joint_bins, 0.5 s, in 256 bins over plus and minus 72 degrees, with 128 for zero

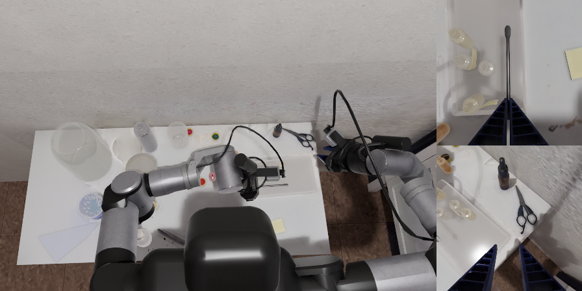R joints -24 -94 36 -99 -117 39 -137, 405 -357 113, 43 43 -80, 71 -71 0, 33. L joints -68 18 -61 -91 60 74 97, 311 -138 55, 2 -42 -91, -100 -3 -1, 6. Camera 42 -5 1254, 33 -1 -94, -4 -100 0

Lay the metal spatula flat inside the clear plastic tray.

128 128 128 128 128 128 128 84 126 121 126 145 132 122 146 0
